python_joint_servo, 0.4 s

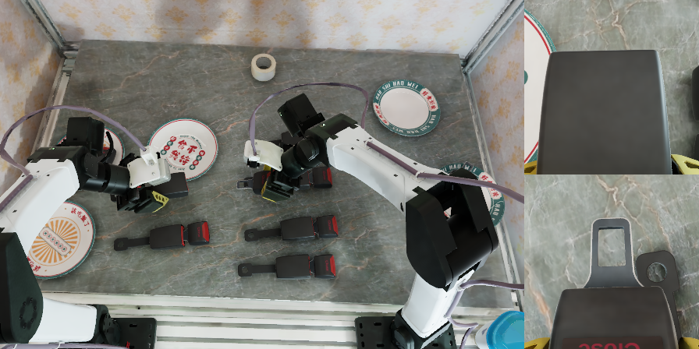R joints 31 112 80 -44 -28 -48, 315 -24 81, -5 52 -85, 99 -11 -13, 53. L joints 5 91 54 -43 40 75, 294 207 91, 15 -63 -76, -97 -25 2, 49. Camera 3 8 839, 40 -2 -92, -1 -100 2
right.servo_j([0.535, 1.948, 1.399, -0.769, -0.484, -0.838])
right.gripper.move(0.053)
left.servo_j([0.088, 1.589, 0.946, -0.756, 0.698, 1.306])
left.gripper.move(0.049)

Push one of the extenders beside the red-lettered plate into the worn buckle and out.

right.servo_j([0.512, 1.894, 1.398, -0.907, -0.682, -1.171])
right.gripper.move(0.012)
left.servo_j([0.125, 1.775, 1.035, -0.694, 0.915, 1.430])
left.gripper.move(0.006)
